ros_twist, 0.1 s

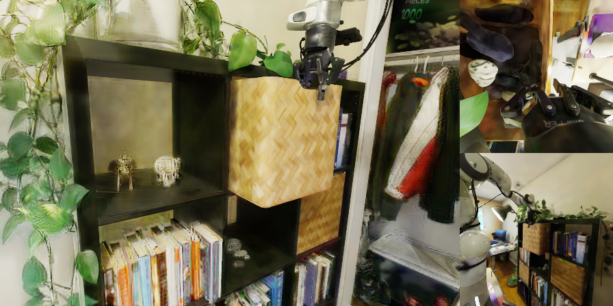R 472 102 287, 0 0 -100, -100 1 0, 40. Camera 75 690 257, 77 -60 -19, -61 -79 3

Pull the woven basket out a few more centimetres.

twist: {linear: {x: 0.004, y: 0.001, z: 0.000}, angular: {x: 0.00, y: 0.00, z: 0.00}}
gripper: {position: 0.040}
